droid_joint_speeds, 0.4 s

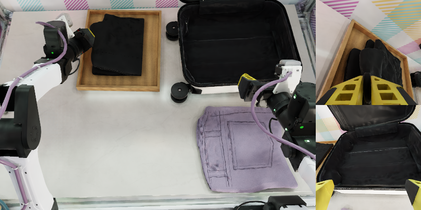R joints 0 58 32 4 -9 7, 350 -281 195, 92 15 -37, 9 -98 -16, 93. L joints -3 123 80 13 13 -36, 589 232 88, 82 -27 -50, 10 -80 59, 9. Camera -7 10 870, 39 -1 -92, -3 -100 -1

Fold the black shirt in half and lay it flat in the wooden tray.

[0.00, 0.00, 0.00, 0.00, 0.00, 0.00, 0.00, 0.01, 0.01, -0.01, 0.02, 0.02, 0.01, 1.00]
